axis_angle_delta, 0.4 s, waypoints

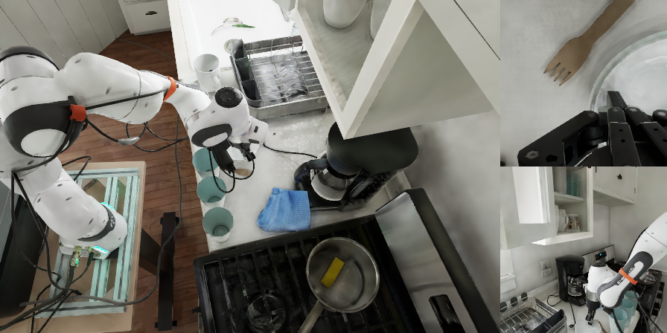R 492 213 33, 13 5 -99, -43 90 -1, 0. Camera 457 -324 1017, 4 45 -89, 100 -7 1

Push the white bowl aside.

position: 0.0 -1.4 0.1; rotation: 0.52 -0.85 0.02 1.9; gripper: 0.0
